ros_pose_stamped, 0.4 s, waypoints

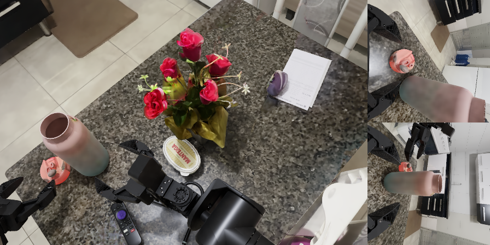R 366 69 169, 46 85 -26, 88 -47 0, 92. L 348 295 75, 84 -6 -55, -7 -100 1, 92. Camera 127 -206 810, 47 12 -88, 5 -99 -11
right_pose: {position: {x: 0.3657, y: 0.0693, z: 0.1691}, orientation: {x: -0.680, y: -0.408, z: -0.523, w: 0.311}}
right_gripper: {position: 0.0917}
left_pose: {position: {x: 0.3479, y: 0.2951, z: 0.0746}, orientation: {x: 0.879, y: -0.028, z: 0.476, w: 0.020}}
left_gripper: {position: 0.0924}

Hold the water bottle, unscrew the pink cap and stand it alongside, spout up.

right_pose: {position: {x: 0.3659, y: 0.0692, z: 0.1692}, orientation: {x: -0.680, y: -0.408, z: -0.524, w: 0.311}}
right_gripper: {position: 0.0924}
left_pose: {position: {x: 0.3182, y: 0.2974, z: 0.1115}, orientation: {x: 0.879, y: -0.026, z: 0.475, w: 0.020}}
left_gripper: {position: 0.0920}
